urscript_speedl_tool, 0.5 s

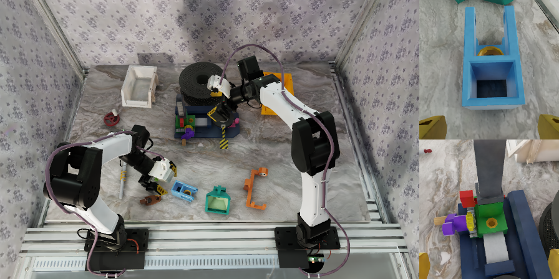R -1 782 587, -80 59 12, 14 -1 99, 80. L -153 899 340, 65 71 -29, -40 -1 -91, 59. Camera 947, -1 87 49, 100 1 0

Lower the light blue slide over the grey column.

speedl(in_tool([0.000, 0.000, 0.000, 0.00, 0.00, 0.00]), a=5) # right
rq_move(35) # right
speedl(in_tool([0.000, 0.003, 0.040, 0.02, -0.01, 0.00]), a=5) # left
rq_move(92) # left
